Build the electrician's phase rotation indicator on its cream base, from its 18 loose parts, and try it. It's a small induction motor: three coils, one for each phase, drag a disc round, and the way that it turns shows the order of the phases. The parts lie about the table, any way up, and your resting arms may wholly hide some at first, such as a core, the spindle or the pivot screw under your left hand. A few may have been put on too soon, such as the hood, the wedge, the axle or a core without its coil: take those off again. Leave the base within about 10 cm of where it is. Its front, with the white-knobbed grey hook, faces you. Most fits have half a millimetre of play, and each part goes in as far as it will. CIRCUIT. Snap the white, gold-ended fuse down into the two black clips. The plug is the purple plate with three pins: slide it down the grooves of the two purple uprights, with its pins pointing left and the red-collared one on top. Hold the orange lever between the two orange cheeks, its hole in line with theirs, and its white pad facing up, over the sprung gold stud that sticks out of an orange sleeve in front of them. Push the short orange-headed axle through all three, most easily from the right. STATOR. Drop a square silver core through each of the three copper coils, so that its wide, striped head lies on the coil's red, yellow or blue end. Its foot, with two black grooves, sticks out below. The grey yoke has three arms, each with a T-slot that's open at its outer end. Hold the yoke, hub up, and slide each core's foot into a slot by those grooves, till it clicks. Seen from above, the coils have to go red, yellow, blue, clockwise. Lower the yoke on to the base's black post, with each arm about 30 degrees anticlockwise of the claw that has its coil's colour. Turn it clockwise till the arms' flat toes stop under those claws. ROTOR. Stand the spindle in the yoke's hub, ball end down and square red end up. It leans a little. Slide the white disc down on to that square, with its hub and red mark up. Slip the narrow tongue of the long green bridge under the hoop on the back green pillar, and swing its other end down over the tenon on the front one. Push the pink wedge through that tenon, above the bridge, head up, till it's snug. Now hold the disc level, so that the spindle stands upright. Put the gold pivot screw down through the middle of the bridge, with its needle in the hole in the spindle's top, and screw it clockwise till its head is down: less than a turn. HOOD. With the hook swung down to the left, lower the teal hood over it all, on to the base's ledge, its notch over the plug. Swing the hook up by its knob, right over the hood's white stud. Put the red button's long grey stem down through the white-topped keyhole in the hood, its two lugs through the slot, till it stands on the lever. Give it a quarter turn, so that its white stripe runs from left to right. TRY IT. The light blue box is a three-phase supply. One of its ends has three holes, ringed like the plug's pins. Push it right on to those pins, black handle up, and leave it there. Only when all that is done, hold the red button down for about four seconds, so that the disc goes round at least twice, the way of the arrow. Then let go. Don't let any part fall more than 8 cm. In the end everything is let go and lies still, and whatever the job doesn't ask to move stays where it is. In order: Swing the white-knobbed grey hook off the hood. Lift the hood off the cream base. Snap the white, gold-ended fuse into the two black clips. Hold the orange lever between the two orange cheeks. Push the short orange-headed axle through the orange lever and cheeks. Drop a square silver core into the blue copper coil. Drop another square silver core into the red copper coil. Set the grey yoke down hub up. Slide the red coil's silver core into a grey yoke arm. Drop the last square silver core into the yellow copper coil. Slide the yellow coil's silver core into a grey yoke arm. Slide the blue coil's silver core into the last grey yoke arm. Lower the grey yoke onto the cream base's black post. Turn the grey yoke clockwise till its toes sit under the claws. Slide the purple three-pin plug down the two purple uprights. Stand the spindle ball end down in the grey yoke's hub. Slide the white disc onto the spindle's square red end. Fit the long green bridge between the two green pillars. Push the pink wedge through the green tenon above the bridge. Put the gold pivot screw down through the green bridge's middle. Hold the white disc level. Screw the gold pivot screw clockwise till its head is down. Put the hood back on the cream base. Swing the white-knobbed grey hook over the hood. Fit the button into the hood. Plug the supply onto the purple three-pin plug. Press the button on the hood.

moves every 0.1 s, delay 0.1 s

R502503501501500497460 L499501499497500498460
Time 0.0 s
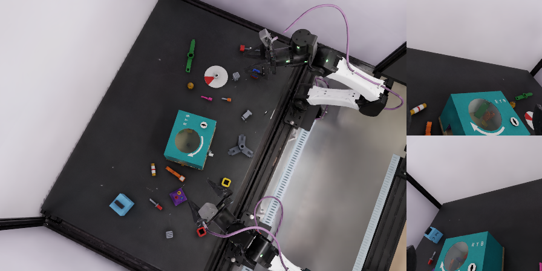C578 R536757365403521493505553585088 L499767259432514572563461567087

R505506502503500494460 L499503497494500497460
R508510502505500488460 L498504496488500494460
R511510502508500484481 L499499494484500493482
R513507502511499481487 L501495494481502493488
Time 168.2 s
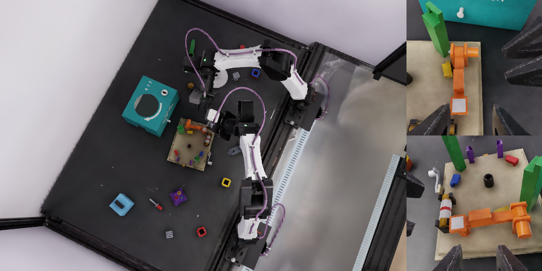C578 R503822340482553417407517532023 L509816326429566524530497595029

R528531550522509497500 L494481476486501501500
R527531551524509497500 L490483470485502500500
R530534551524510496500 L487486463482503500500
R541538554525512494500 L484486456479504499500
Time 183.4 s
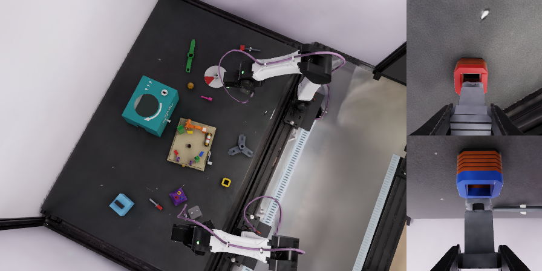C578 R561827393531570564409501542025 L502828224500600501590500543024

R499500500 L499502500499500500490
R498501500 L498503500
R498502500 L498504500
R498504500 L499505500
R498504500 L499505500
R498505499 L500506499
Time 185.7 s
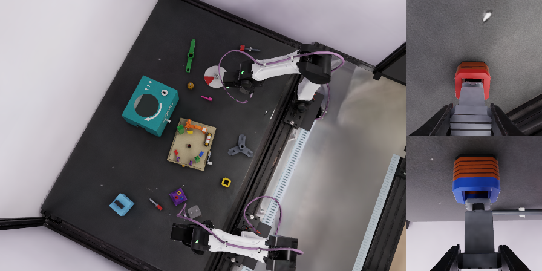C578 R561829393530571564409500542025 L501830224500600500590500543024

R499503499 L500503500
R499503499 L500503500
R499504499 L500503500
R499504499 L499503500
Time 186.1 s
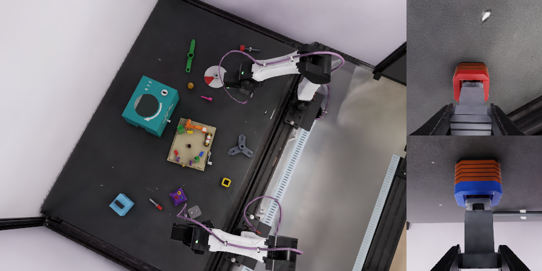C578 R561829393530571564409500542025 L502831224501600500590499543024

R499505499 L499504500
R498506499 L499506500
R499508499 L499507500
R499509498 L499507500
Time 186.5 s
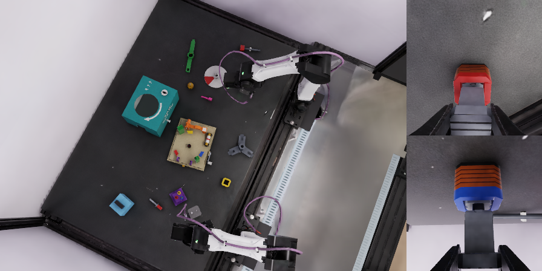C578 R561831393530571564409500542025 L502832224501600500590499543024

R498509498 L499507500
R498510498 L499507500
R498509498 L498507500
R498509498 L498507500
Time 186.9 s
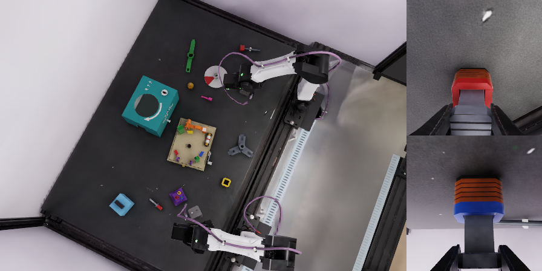C578 R561833393530571564409500542025 L502834223501600500590499543024

R497506499 L498505500
R498505499 L498504500
R498504499 L498502500
R497504498
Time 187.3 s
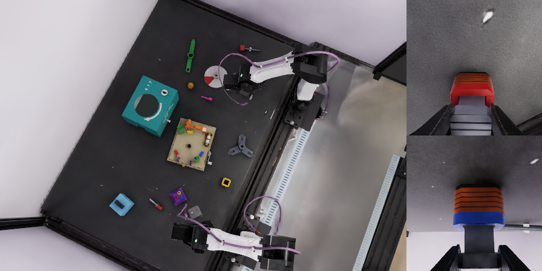C578 R561834393530571564409501542025 L502836224501600500590499543024

R497503498
R497503499
R498503499
R498503499
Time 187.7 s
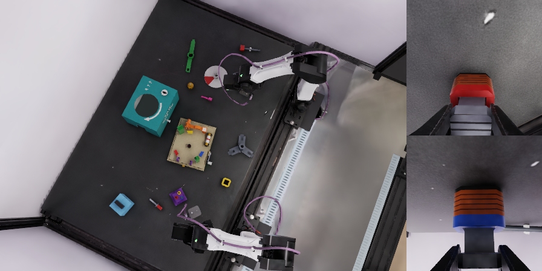C578 R561835393530571564409501542025 L501836224500600500590500543024

R498502499
R500500500500500500490
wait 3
R500499500500500500521 L500500500500500500521
R501500500500500500521 L500500500500500500521
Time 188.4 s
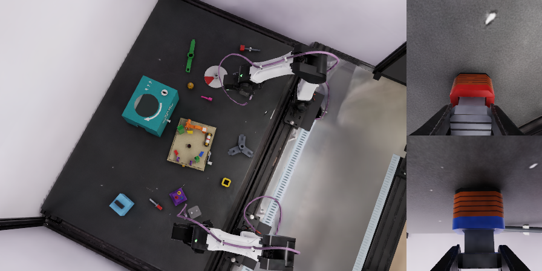C578 R561835393530571564409500542025 L501836223500600500590500543025

R498493495500500500520 L500500500500500500519
R496486490
R495481483
R491476477499500501500
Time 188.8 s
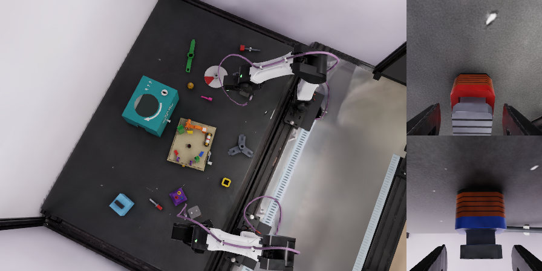C578 R561834392530571564409501542044 L501836223500600500590500543043

R490478467496502503500
R492481459493504504500
R496485463493504503500
R497488460491505504500
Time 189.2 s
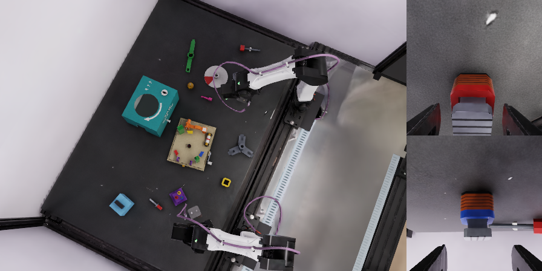C578 R556830383527574562408499540044 L501836223500600500590500543043

R498489458490506504500
R495489454489507506500
R493489450487507507500
R494490450486508507500
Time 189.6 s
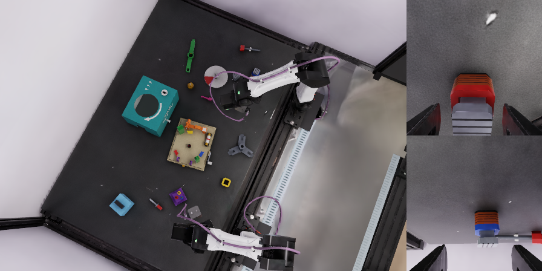C578 R554829369523582553410499543044 L501836223500600500590500543043

R495490450486508507500
R495490449485508508500
R494489448485507508500
R493489449484507508500
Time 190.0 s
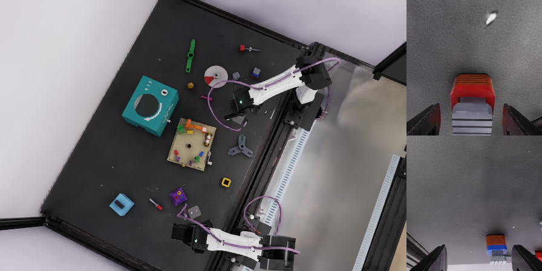C578 R552829354519589540411498546044 L501836223500600500590500543043

R492488448484507509500
R491487448483508509500
R490487447483508510500
R487487446483508511500
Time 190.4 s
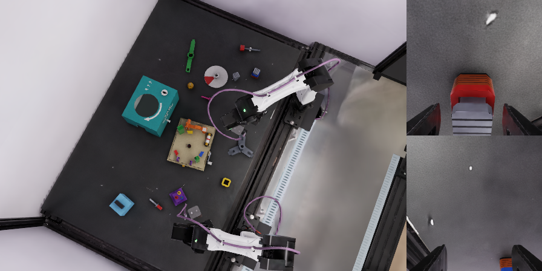C578 R550827341516595527413500550044 L501836223500600500590500543043

R485487444483507511500
R484487444483507511500
R483487444484506511500
R484489448486506509500
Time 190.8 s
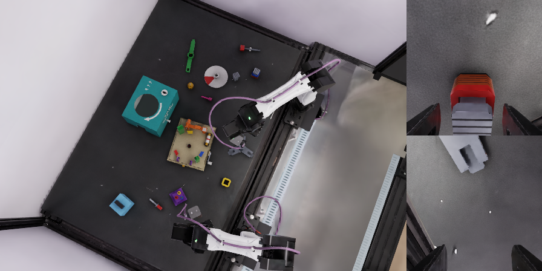C578 R548826328510598516415500553044 L501836223500600500590500543043

R485491453488506508500
R487492463490505506500
R489493469491505505500
R489493472492504505500
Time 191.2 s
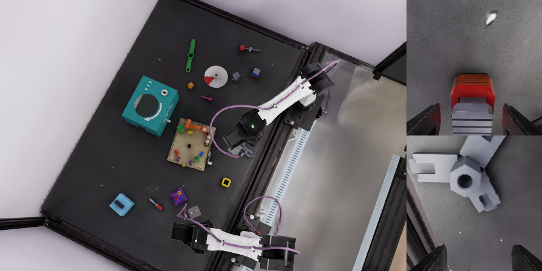C578 R546825317505600508417500556044 L501836223500600500590500543043

R489494473493503505500
R490494475494502505500
R491496480495502504500
R492498484495502504500
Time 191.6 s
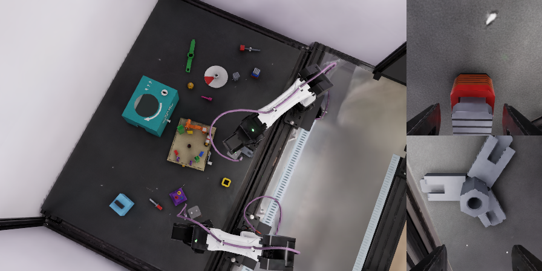C578 R545826313504600505418500557044 L501836223500600500590500543043

R492500486495502504500
R493502487495501503500
R495503488496501502500
R497503490497500501500
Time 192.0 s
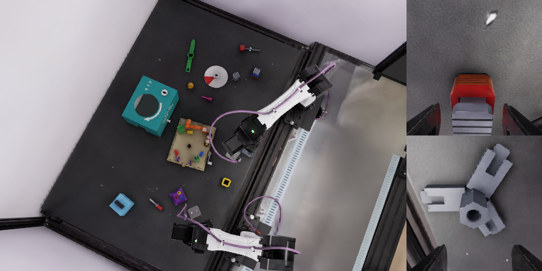C578 R544827311502600504418499558044 L501836223500600500590500543043

R499502492
R500500493
R500499493
R501499493
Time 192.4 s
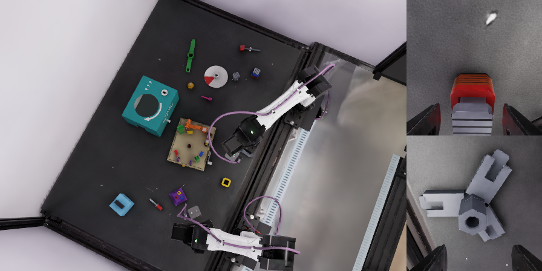C578 R543828311501600503418499558044 L501836223500600500590500543043

R501499493
R500499494
R500499496
R500499498
hold
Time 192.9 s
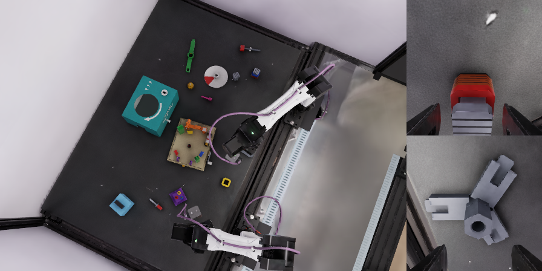C578 R543828309501600502418500557044 L501836223500600500590500543043

hold
hold
hold
R499506500500500501494 L501507500
R499513500500501501494 L501514500501500500500
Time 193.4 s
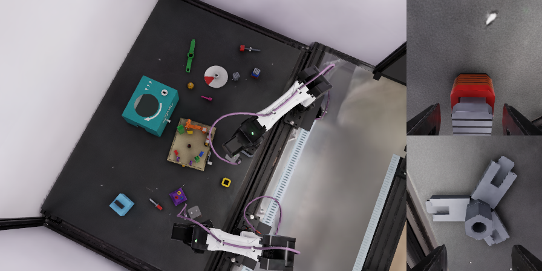C578 R543828309501600501418500558043 L501837223500600500590500543043

R499513500500501501495 L501513500
R499514500 L499513500
R497514499 L496511502
R497516499 L496512502
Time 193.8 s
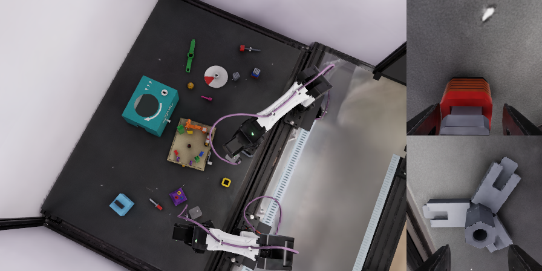C578 R543831309500600501419500558039 L502841223501600500590499544043

R498514500 L498510502
R498512500 L497505502
R498511500 L497502502
R498512500 L498501502
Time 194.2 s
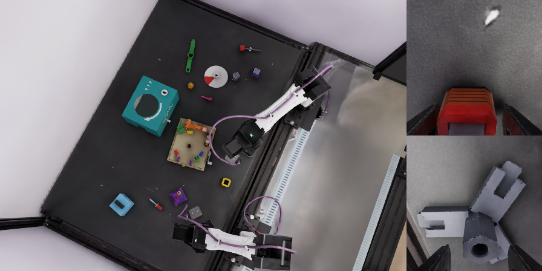C578 R543834309500600500419500558039 L502843223501600500590500543043

R499513500 L499501501
R499512501
R499508501
R499505501
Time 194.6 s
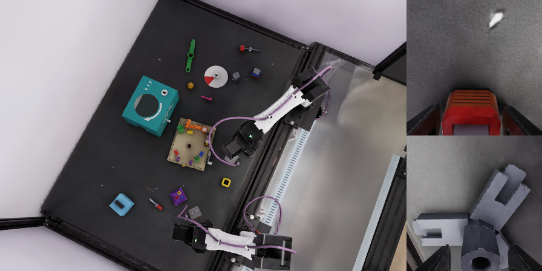C578 R543837309500600501419500559039 L501843223500600500590500543043

R500503501
R500503502
R500503502
R500503501
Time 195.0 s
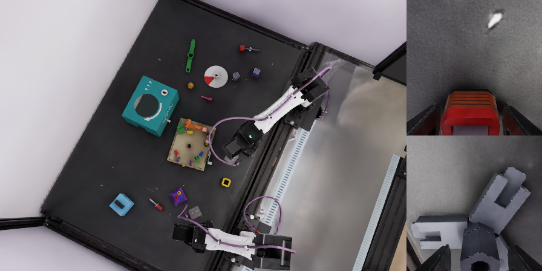C578 R543838309500600500419500559039 L502843223500600500590500543043

R500502501
hold
hold
R500499500500500501461 L500500500500500500460
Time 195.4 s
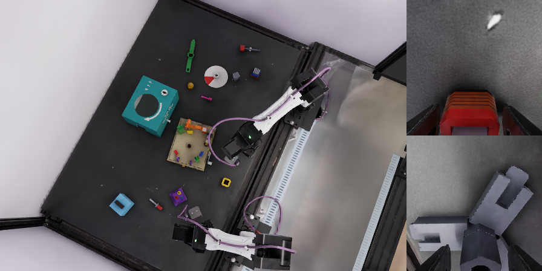C578 R543838309501600501419500559039 L502843223500600501590500543043

R500499500500500501461 L500500500500500500460
R500499500500500500477 L500500500500500500470
R500499500500500500477 L500500500500500500470
R500499500500500500477 L500500500500500500470
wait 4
R500493500 L500491500
R500487500 L500483500
R500483504 L500476506
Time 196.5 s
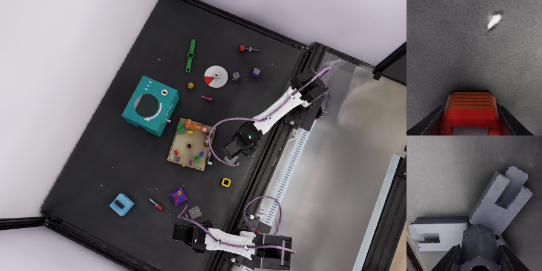C578 R543838309501600501419500559024 L502843223501600501590499543032

R498480507499499501490 L500469512
R497479509499497501490 L501469526500497502490
R496479510499496502490 L505472536500494501490
R494480509498495503490 L507477535500491501490
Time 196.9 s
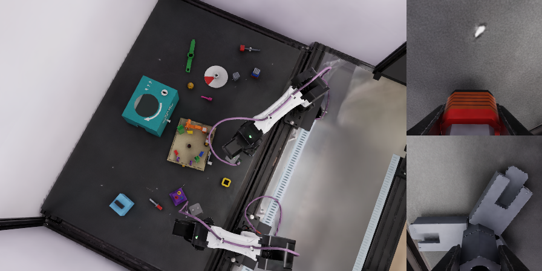C578 R544837310502600502418501557024 L503837229500600501592499540032

R493482509498495503490 L507478536500487501490
R493484509498494503490 L507479538500484501490
R494485510498494502490 L506478543500483501490
R495487508499495502490 L503482532500485501490
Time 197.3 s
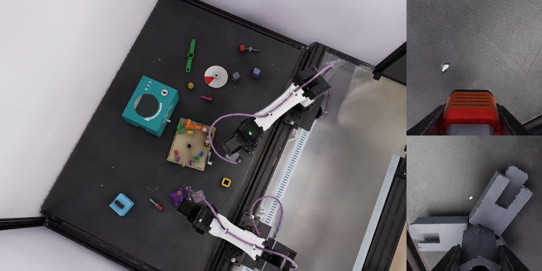C578 R543836312502600502416500555024 L505833240501600501590499544032

R496487509499494502490 L503483531500483501490
R497488510499494502490 L505482534500483501490
R497487511499493502490 L506480543500484502490
R497488511499494502490 L503482534501487502490
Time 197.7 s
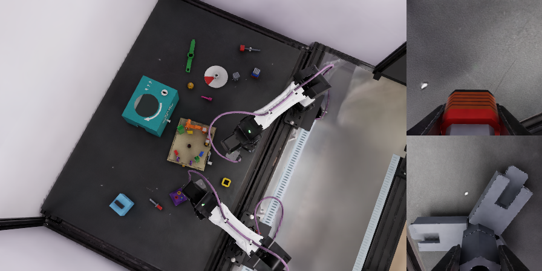C578 R543835313501600501414500551024 L508830252501600500585499552032

R498489512499493501490 L503482533501486502490
R499491514499492501490 L504482534500485502490
R499491516500491501490 L506480541500487502490
R499490520500487501490 L506480543501488502490
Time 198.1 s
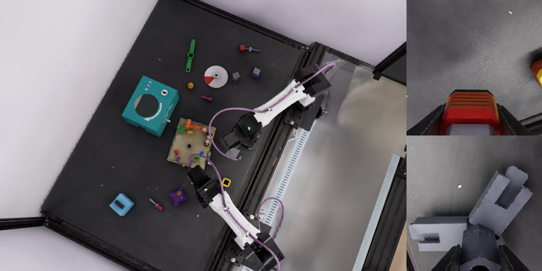C578 R542834315501600501412500547024 L510827261502600500581499559032

R498489522499484501490 L505480539501487502490
R497490527499479501490 L503484526500489502490
R498490530500476501490 L501487515500492502490
R498490532500473501490 L500490505500494502490
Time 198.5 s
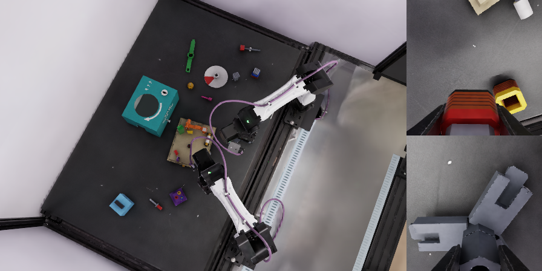C578 R541834321501600501406500535024 L512824272501600501576499564032

R499490531500473501490 L499491502500496502490
R499490527500477501490 L499491504501497502490
R500491523500480501490 L498491504501498502490
R500493520500483501490 L498491504
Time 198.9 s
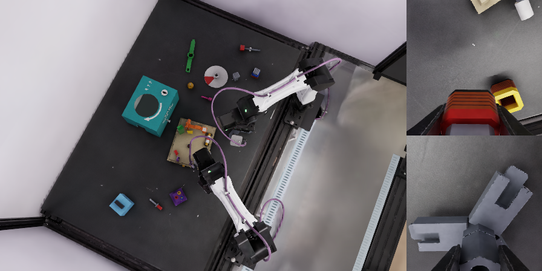C578 R540833329500600501401500516024 L512824272502600500574499567032

R501494518500486500490 L498493503
R501494516500489500490 L499496501
R501496512500492501490
R501499509500494501490
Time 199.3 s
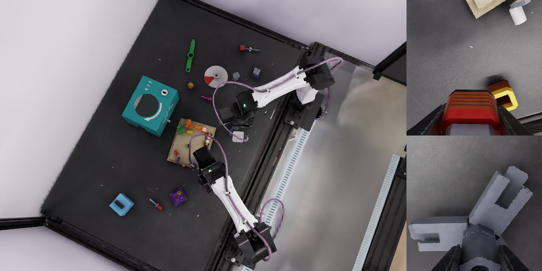C578 R539833334500600501400500504024 L512822273501600501573499568032

R501501507500496501490
R499501507500497502490
R497500506499498502490
R496498506499498503490
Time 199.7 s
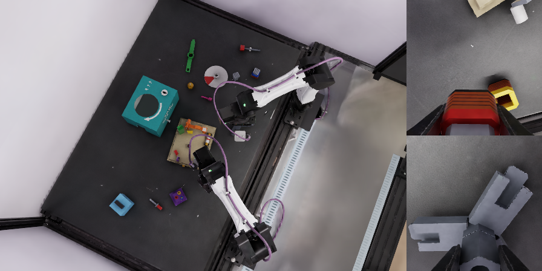C578 R541835335502600502400502501024 L512822272501600501573499568032

R495496505499499503490
R496495504
R496495504
R497495504
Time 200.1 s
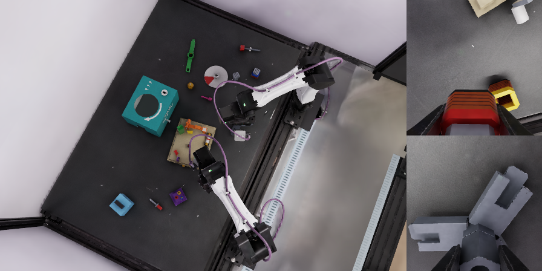C578 R541835335502600502400502501024 L512822272501600500573499568032

R497495503
R498495501
R499497500
hold
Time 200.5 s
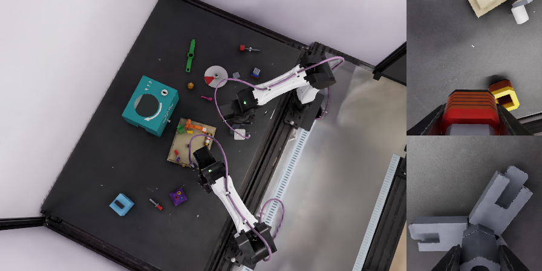C578 R540834336500600501400500500024 L512822272501600501573499568032

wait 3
R500503500
R500506500
R500508500500500499490
R500510500
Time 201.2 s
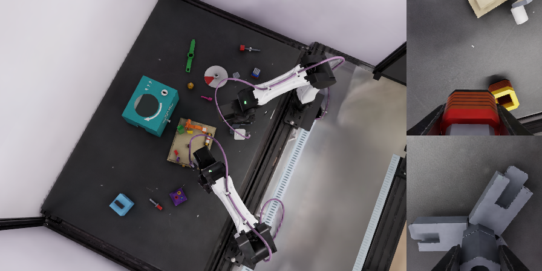C578 R540834336499600501400499500024 L512822272500600501573499568032

R500512499
R500511499
R501513500
R501513499
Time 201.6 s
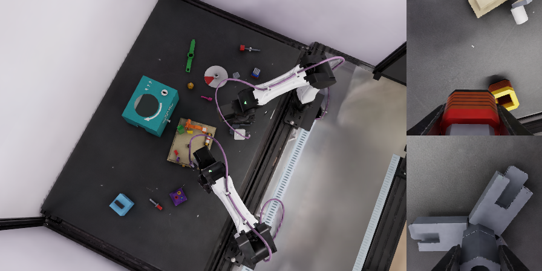C578 R540835336498600500400498500024 L512822272500600501573499568032

R502513500
R502511500500500497490
R501509499500500497490
R501509499500500497490
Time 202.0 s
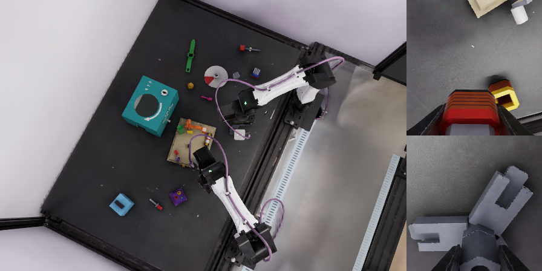C578 R540837336498600500400498500024 L512822272500600501573499568032

R501509499500500497490
R501508499
R501506499
R501503499
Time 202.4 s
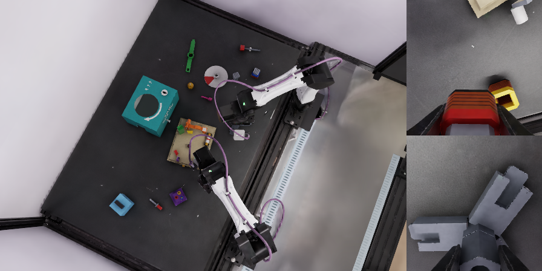C578 R540838336500600501400500500024 L512822272500600501573499568032

R500500500500500500490
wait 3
R500500500500500500514
R500500500500500500512
R500491500500500500511
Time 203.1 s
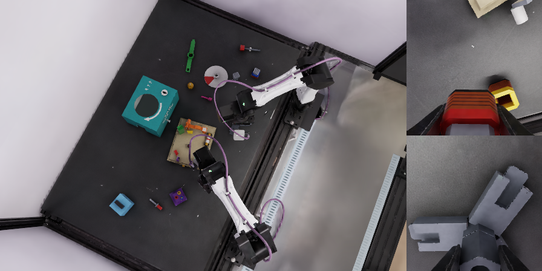C578 R540838336500600501400500500035 L512822272500600501573499568032

R501482500
R501470500
R499458500
R499455500
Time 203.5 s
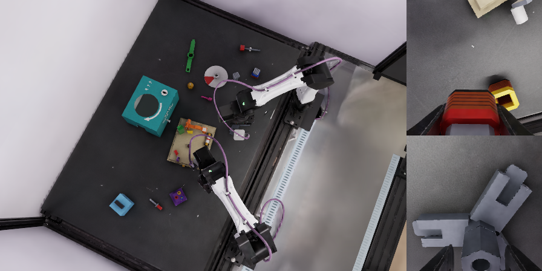C578 R539835336501600501400501500035 L512822272500600501573499568032

R502455501500502501500
R505461507501506499500
R506465512502509498500
R505469523503516498500
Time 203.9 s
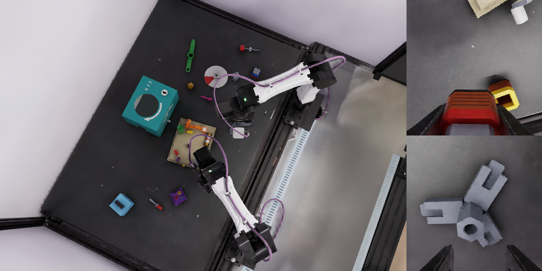C578 R538826336500600501400500501035 L512822272500600501573499568032

R504471532505521497500
R504475539506526497500
R503479541507528497500
R504484541508529497500 L504501509500499500490
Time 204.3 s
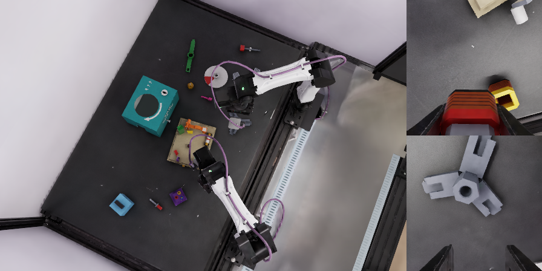C578 R537821344503600502402503520035 L512822272500600501573499568032

R503488540509529496500 L508502519500498500490
R502490536509527496500 L514504531499495500490
R502492533509525495500 L517508538498492499490
R502493529508521496500 L516511536497489498490
